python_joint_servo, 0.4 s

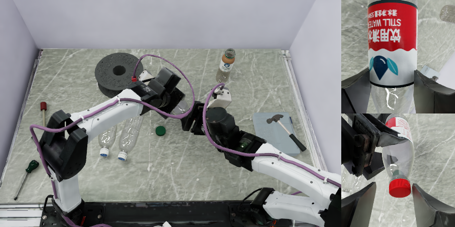R joints 47 63 41 -2 23 38, 274 -75 188, 85 35 -38, 17 -88 -43, 53. L joints -45 106 86 -34 -14 -87, 354 -31 140, 58 -23 -79, 54 -61 58, 54. Camera -176 13 948, 52 -3 -86, -2 -100 2
right.servo_j([0.825, 1.098, 0.707, -0.042, 0.394, 0.666])
right.gripper.move(0.053)
left.servo_j([-0.777, 1.852, 1.502, -0.596, -0.242, -1.513])
left.gripper.move(0.054)

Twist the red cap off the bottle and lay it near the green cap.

right.servo_j([0.819, 1.102, 0.669, -0.020, 0.376, 0.656])
right.gripper.move(0.016)
left.servo_j([-0.776, 1.849, 1.504, -0.599, -0.242, -1.512])
left.gripper.move(0.041)
